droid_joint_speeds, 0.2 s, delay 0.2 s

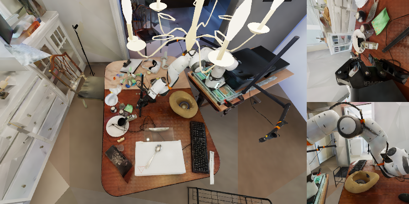R joints -8 65 -6 -77 -49 208 -48, 854 -32 162, 83 15 -54, -54 -4 -84, 37. Camera 991 578 1195, -24 -49 -84, -90 43 0

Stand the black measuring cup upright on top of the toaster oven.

[-0.39, 0.39, 0.80, 0.49, -0.67, -0.41, -0.12, 0.64]
